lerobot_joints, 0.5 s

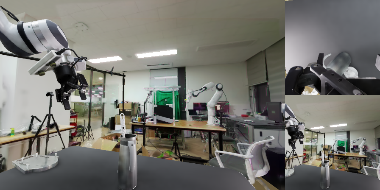R joints -2 -17 29 -139 -17 113 29, 395 111 384, 3 -45 -89, -6 89 -45, 88. Camera 83 -318 386, 91 41 9, 41 -91 1
{"j1.pos": -2.1, "j2.pos": -16.6, "j3.pos": 29.3, "j4.pos": -138.8, "j5.pos": -16.6, "j6.pos": 113.2, "j7.pos": 28.6, "grip.pos": 100}

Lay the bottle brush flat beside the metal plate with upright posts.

{"j1.pos": 0.4, "j2.pos": 14.1, "j3.pos": 35.4, "j4.pos": -118.1, "j5.pos": -42.5, "j6.pos": 88.7, "j7.pos": 20.7, "grip.pos": 100}
